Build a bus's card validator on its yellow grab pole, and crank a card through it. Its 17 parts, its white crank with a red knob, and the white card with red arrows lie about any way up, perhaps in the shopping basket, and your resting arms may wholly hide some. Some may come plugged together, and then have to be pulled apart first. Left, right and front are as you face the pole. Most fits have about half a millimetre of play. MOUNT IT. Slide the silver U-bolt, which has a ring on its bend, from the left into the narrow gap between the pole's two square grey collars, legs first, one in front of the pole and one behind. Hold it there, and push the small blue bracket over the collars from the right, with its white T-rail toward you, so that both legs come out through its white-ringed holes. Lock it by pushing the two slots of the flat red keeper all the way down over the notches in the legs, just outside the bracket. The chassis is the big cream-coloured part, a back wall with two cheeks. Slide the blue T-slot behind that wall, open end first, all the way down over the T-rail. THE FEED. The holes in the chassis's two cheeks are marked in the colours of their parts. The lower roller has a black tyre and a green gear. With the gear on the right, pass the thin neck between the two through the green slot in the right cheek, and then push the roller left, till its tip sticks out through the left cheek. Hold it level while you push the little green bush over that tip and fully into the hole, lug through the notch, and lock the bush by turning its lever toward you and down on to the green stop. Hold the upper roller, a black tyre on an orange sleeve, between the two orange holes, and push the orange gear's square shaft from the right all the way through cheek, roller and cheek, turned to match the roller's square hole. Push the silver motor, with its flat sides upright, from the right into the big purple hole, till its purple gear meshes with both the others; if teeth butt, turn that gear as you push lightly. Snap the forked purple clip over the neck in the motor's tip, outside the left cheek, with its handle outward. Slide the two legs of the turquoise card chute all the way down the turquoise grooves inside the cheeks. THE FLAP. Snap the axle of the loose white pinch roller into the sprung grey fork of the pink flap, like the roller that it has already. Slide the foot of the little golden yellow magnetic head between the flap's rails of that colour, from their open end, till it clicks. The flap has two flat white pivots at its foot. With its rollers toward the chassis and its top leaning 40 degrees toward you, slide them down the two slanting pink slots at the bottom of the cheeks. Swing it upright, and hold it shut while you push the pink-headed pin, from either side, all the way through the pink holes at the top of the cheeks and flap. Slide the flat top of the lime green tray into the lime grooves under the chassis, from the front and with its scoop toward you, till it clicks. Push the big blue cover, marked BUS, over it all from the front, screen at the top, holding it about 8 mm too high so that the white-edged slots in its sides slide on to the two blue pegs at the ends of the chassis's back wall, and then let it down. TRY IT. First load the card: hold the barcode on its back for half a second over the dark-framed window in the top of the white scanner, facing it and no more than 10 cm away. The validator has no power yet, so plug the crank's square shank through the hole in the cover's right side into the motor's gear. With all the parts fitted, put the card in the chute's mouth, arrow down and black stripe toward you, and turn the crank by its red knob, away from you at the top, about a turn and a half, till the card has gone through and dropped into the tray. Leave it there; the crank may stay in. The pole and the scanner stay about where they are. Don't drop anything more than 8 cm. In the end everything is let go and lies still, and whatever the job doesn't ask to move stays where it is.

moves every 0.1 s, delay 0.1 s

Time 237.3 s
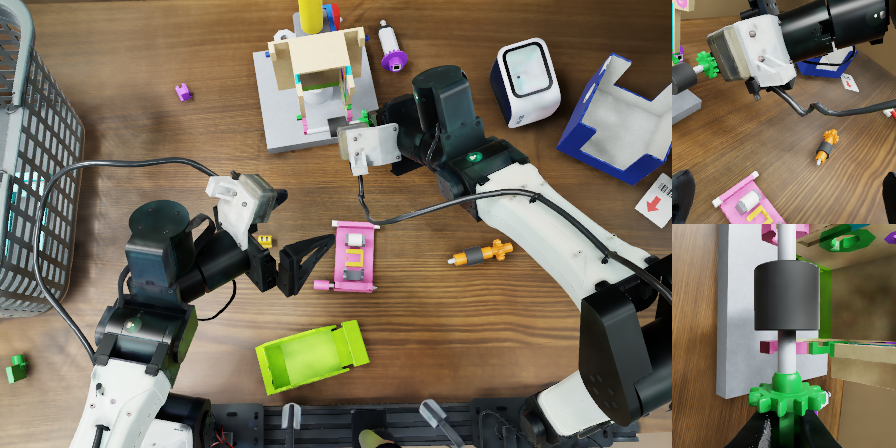C573 R509690347451565559484428567013 L488666305576530557565467431094

L470492521510487503500
L473494518509488503500
L472492516509487503500
L468491517510486504500
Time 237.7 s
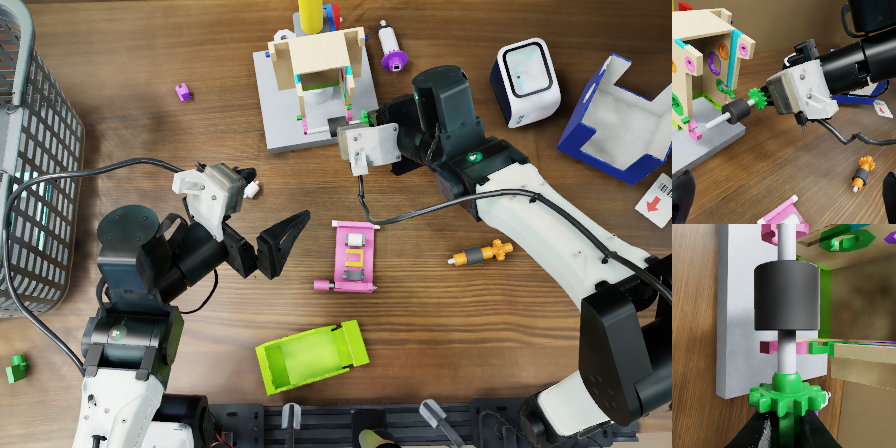C573 R509690347451565559484428567013 L480662310568524569573476436094

L472493515508488504500
L470492514508487504500
L467489514510486504500
L471491512508487504500
